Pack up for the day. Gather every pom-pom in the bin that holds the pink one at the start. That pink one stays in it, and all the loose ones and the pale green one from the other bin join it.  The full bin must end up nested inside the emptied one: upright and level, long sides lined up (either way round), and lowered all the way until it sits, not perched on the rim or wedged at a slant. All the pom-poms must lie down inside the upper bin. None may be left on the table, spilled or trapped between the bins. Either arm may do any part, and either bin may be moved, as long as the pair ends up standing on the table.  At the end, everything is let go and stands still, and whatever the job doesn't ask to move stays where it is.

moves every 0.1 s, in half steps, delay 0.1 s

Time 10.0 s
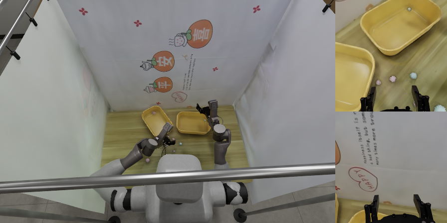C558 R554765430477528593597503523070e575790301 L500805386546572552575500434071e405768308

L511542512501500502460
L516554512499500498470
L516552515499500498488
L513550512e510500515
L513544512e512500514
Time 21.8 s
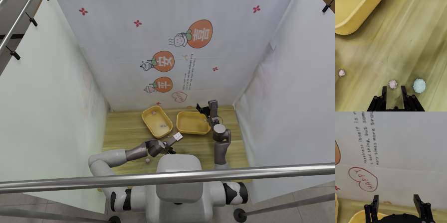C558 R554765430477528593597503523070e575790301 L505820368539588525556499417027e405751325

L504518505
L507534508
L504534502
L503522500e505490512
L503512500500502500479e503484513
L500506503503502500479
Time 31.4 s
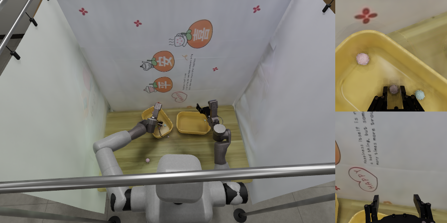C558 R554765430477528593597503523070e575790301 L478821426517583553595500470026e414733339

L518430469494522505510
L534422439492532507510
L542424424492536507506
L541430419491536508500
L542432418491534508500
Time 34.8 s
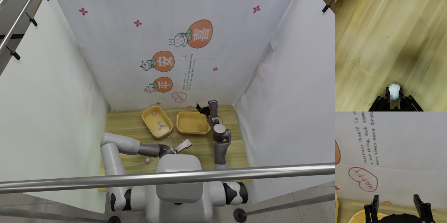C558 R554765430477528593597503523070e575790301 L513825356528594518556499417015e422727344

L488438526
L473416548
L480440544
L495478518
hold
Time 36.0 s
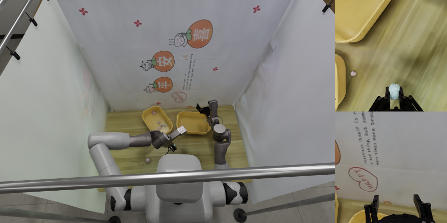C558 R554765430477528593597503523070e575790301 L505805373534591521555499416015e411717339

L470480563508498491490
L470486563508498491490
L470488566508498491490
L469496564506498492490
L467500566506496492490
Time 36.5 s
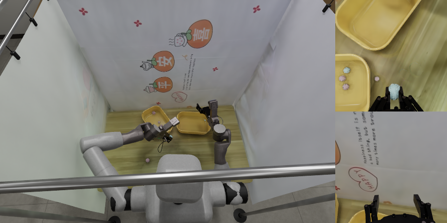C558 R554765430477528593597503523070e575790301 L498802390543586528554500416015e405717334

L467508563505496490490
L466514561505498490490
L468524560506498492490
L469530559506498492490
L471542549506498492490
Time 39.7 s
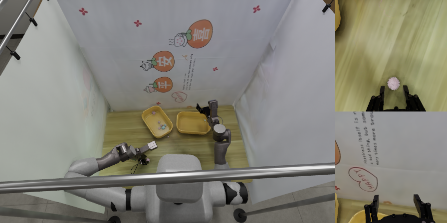C558 R554765430477528593597503523070e575790301 L460818352530594515544500410035e382719301

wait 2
L504524502
L507546505
L506540500
L503526497
L503512500499500498472
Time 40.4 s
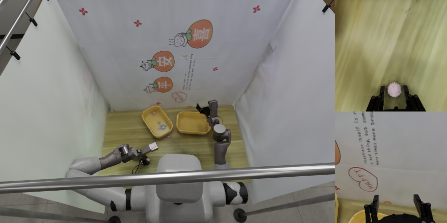C558 R554765430477528593597503523070e575790301 L461825353530594515544500410035e383721304

L502508499499500498472
L500504500500500500483
L500502500500500500493
L500486500500500500493
L500472500500500500493
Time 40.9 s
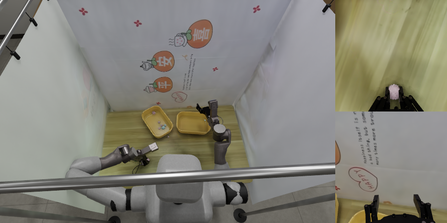C558 R554765430477528593597503523070e575790301 L461825352531594514544500410015e383721305

L507438529502484499490
L512414556502468499490
L510440547506480500490
L506478519
hold
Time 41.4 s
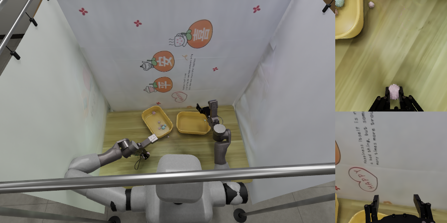C558 R554765430477528593597503523070e575790301 L462813359528594520556500417015e383719304

hold
hold
hold
R510514496487502498460 L505482524502494499490
R520528496476502494460 L509466550503488497490
R521518497479502494461 L506464559507488499490
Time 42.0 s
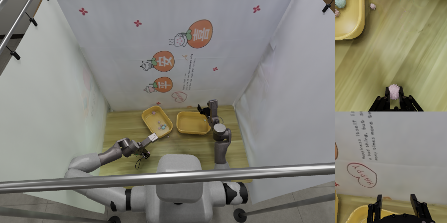C558 R555769429478537590597503522038e576789303 L464810363528594521560500420015e383719306

R520530496473506494480 L505470557509484498490
R518546493468510494491 L507472560509478495490
R512554495468514494500 L510476566510476496490
R508562491465518493500e623444547 L510482566510476496490
R514582485460528490500e576456548 L511488565509476495490
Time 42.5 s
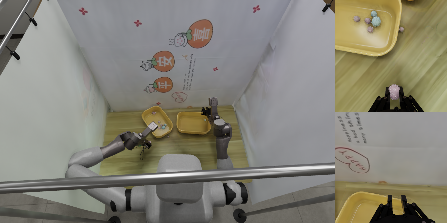C558 R558778428487556582599505513018e581786310 L466803380525590535576504435015e387718313

R517604480454536490500e520474544 L508494567509476495490e523496538
R513612478457544490500e468494536 L510500566509476495490e526498541
R504606480464548492500e433506527 L507502566509476498490
R493592485475546495500e419510517 L510508566509476498490
R481570493487538501500 L511512567509476495490
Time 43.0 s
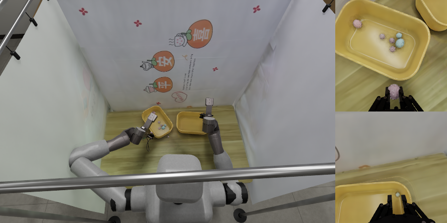C558 R561799425517574565597499476018e577784316 L468803397519586547589505454015e394719323

R492556499494536500500 L510518563509474495490
R494554500497536500500 L507520563507474496490
R497550503499536498500 L510524560507476496490
R498546504502536499500 L510524563509474495490
R501540507504538499500e438492511 L512530559509476495490
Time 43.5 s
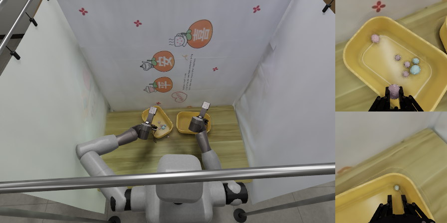C558 R562812426540573555582498443018e563783318 L470808414511581558597504477015e403725332

R504540507504538499500e438486517 L509532559507476496490
R502536509504534499500 L507536557507474496490
R508530512504532499500 L507536557509474495490
R504516507503518500500 L509540553507476496490
R500504503 L508540552507476496490
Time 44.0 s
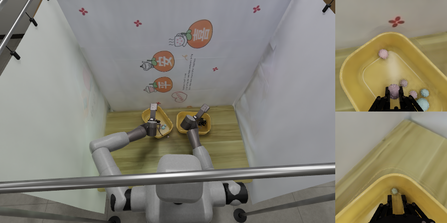C558 R563819428553571547566500425018e553781322 L472815427501576565600502497015e414733339

L508536546506482498490
L506534540503490497490
L503518524502496499522
L497502508500498500522
L500474500497494500516
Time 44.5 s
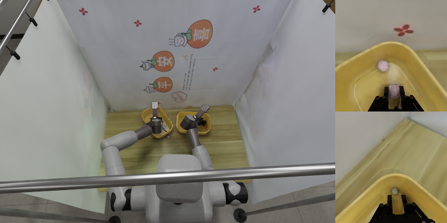C558 R563819428553571547566500425018e553780322 L473821435496575566600500507034e423737343

L502452496494490500500
L512448489493490498488
L517462480493492498487
L520474480496494498492
L515480484497496500500
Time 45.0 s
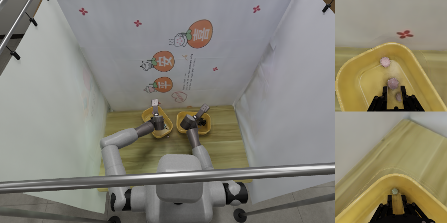C558 R563819428553571547566500425018e553780322 L475812430491579560599500515024e423734343

L512482487497496500500
L509484489
L509486492499498498500
L506490492499496498500
L506488495499496498500
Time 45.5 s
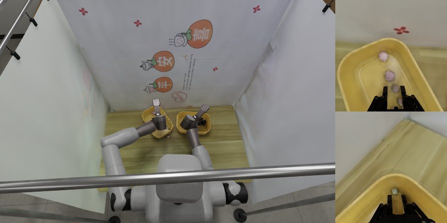C558 R563819428553571547566500425018e553780322 L476809428489580559598500518024e424733344

L509488492
L506490495
L503496497
hold
hold
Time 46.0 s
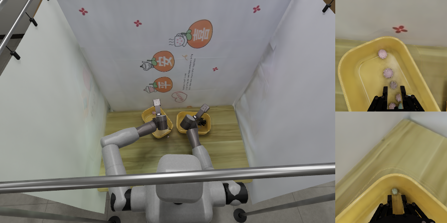C558 R563819428553571547566500425018e553780322 L478808426489581558598500518024e424733344

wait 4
L512488477498498501500
L525476452
L533472447
L531482444
L531490438
L533494437
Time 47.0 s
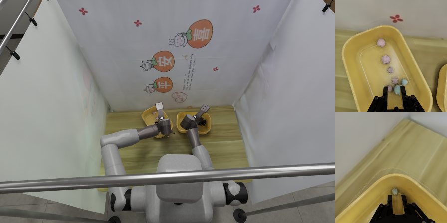C558 R563819428553571547566500425018e553780322 L484802411488581558598501520024e424731344

L534502436
L536508434e515482508
L537512436e522466513
L532520445
L530532450
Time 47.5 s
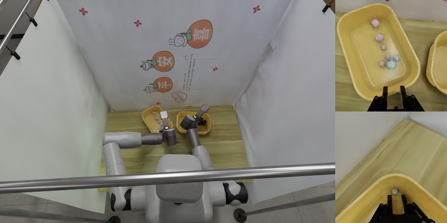C558 R563819428553571547566500425018e553780322 L493805396488581558598500520024e427729346

L527538452
L519524470
L509528492
L504534505
L501534507
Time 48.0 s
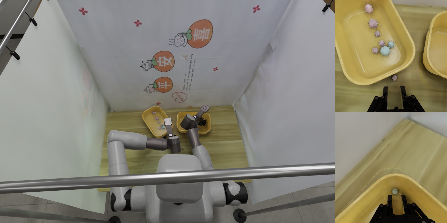C558 R563819428553571547566500425018e553780322 L496812392488581558598500519024e432729347

L501528507
L501522507
L501520504
L503518503
L503516503e507500502
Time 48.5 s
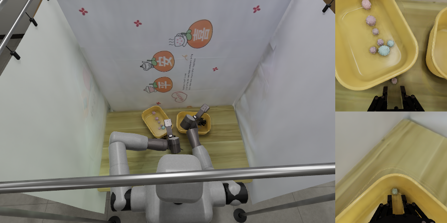C558 R563819428553571547566500425018e553780322 L496818393488581557598500520024e434732347

L501516504
L501512504
L500508503
L503504500
hold
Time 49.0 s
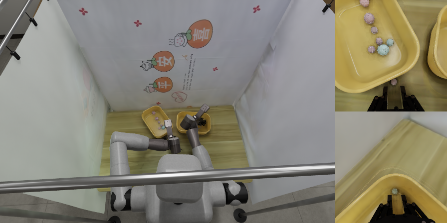C558 R563819428553571547566500425018e553780323 L496820394488581557598500520024e435733347

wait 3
R507512508
R515524514
R520526514 L498518513500490500500
R520522514 L497536524502480499500
R518514511 L497532518499486498500
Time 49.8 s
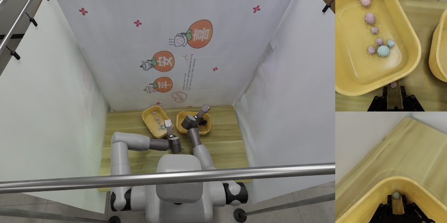C558 R566823431553571547566501425018e554779324 L496823397485580557597500526024e436734347

R515512508 L497520508
R510508505499502498488 L497508505500500500482
R507504502499502498488 L498506504500500500482
R503500500500500500495 L498504501500500500490e496514495
R502498499 L500500500e496514495
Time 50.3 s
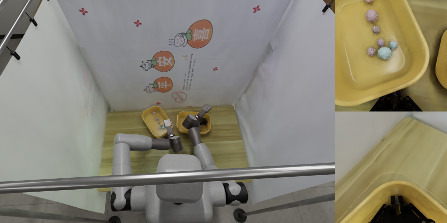C558 R568825432553571546566500424006e555778325 L496826398484581557596500527006e438736347

R500484497e511500501 L501488492
R499472496e510500502 L502474487
R480436496502484499506 L509436476500516500506
R459408493500468500500 L512408463500532500500
R472440492503478500500 L507434478502522499500
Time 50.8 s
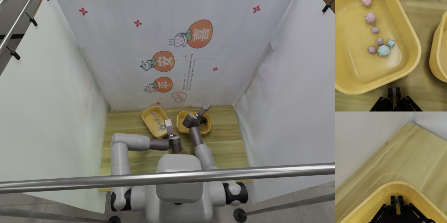C558 R563813431548571551574499433006e557780324 L497815393490581558599500517006e435734347

R492482497503494500500 L502476493
R500504497
R500502500
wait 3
L489464515496508501500
L478430530493516501500
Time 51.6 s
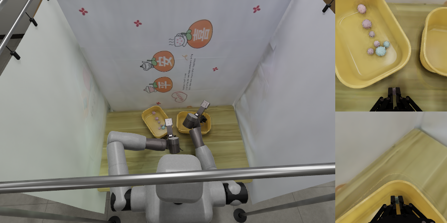C558 R562811431546571553576500434006e557781322 L497811392493583556599501511006e429728346

L468446552494520500500
L462488554490524501500
L455518552489522502500
L456526549491522502500
L459534547490522504500e473518487
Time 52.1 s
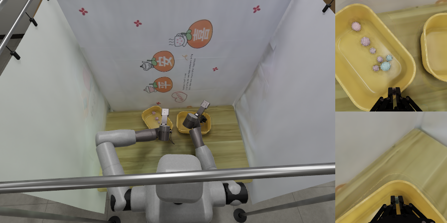C558 R562811431546571553576500435006e557781322 L489807404505587549599501487006e419722343

L459536547490522504500e480524489
L462540544489522502500
L460540543489522502500
L459540544489520502500
L460542543490520504500
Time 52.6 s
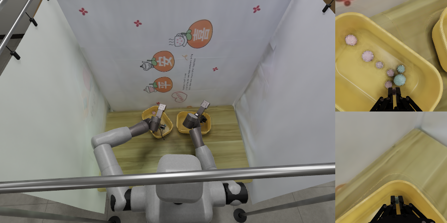C558 R562811431546571553576500435006e557781322 L479817416514592537593500463006e417725342

L465538539493518504500
L469536532494512502500
L482520519496506501518
L491504505498500501518
L491474502503494500512
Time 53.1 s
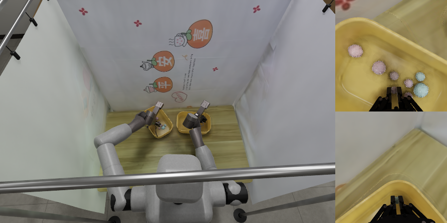C558 R562811431546571553576500435006e557781322 L474822421515593532590500457021e417725342

L486452502506490500500
L470442505510486499500
L460444506511482498500
L451450505511480498500
L450454504511482498500
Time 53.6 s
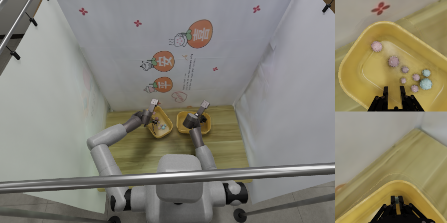C558 R562811431546571553576500435006e557781322 L466810422511591541595503470022e411721338

L446458505511480498500
L443460505513478499500
L443462505514476498500
L443464505514474498500
L440464504517470498500
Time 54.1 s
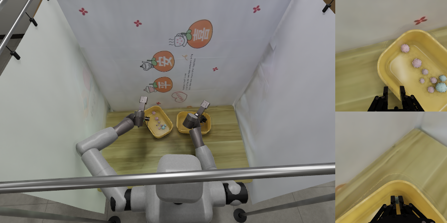C558 R562811431546571553576500435006e557781322 L449799424499584555600504494022e401719330

L443466505517470498500
L443468502517470498500
L442468503517470498500e476512476
L467482499510482499500e487514485
L473486500509486498500
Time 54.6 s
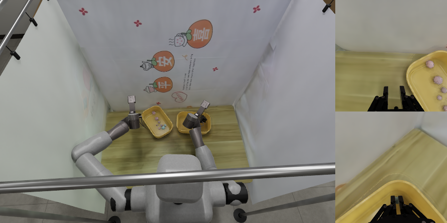C558 R562811431546571553576500435006e557781322 L436792424487576563598503517022e396720325

L467482502510482499500
L463482503510482499500
L483492502506490498500
L472482501504492499500
L454468503506490500500
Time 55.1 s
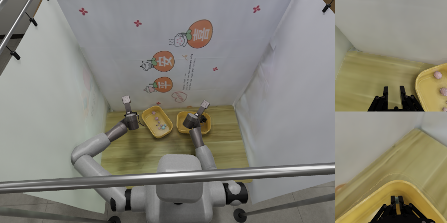C558 R562811431546571553576500435006e557781322 L428787425479572566595500530022e393720323

L466474503506492500500
L490492501
hold
hold
hold
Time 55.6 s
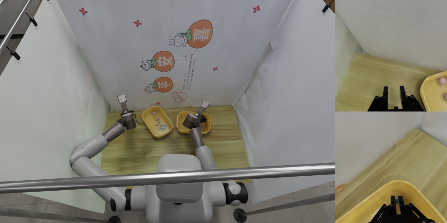C558 R562811431546571553576500435006e556781322 L425784425477571567595500532022e392720321

R466480498500494500500
R435460496500486500500
R422458496500480503500
R432468495500480503500
R435476496498480501500
R432478495498478501500
